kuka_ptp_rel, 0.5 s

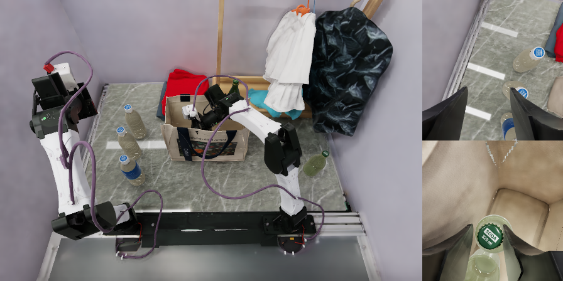R joints 35 122 106 -52 -56 -61, 313 68 152, -31 81 -50, 94 33 -4, 41. L joints 20 73 96 -58 1 0, 303 419 352, 77 28 -58, 34 -94 0, 56. Camera -176 10 961, 51 -1 -86, -1 -100 1

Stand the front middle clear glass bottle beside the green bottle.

R: PTP_REL {A1 -0.04, A2 0.30, A3 0.51, A4 -0.46, A5 0.01, A6 0.05}
R: GRIP(0.0)
L: GRIP(56.0)
